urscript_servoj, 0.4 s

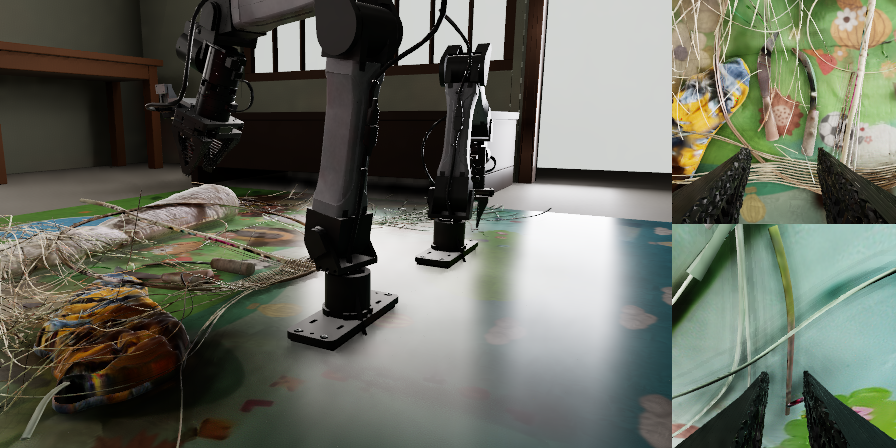R joints -81 107 66 -52 0 -11, 45 -517 13, -1 5 -100, -95 -32 -1, 30. L joints -12 81 78 -65 -6 -16, 313 162 199, 37 2 -93, 7 -100 1, 52. Camera -342 826 277, 50 -85 -19, -86 -51 0
servoj([-1.4219, 1.8691, 1.1602, -0.9084, 0.0005, -0.1867]) # right
rq_move(175) # right
servoj([-0.2067, 1.4214, 1.3590, -1.1379, -0.0976, -0.2733]) # left
rq_move(113) # left

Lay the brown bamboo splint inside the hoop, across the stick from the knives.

servoj([-1.4219, 1.8753, 1.1520, -0.8572, 0.0000, -0.1867]) # right
rq_move(188) # right
servoj([-0.2051, 1.4204, 1.3530, -1.1425, -0.1011, -0.2777]) # left
rq_move(111) # left
